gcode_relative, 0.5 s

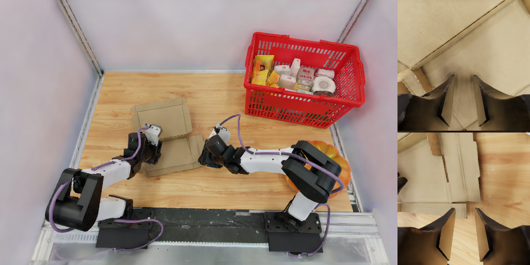R 235 19 38, 52 43 -74, 4 -88 -48, 34. L 271 225 20, 67 -28 -69, -37 -93 2, 31. Camera -164 17 952, 50 3 -87, 3 -100 -2

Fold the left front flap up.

T1 G91 G1 X-1.8 Y1.6 Z-5.9 A0.0 B0.0 C0.0 S34.4
T2 G91 G1 X0.0 Y0.0 Z0.6 A0.0 B0.0 C0.0 S29.6
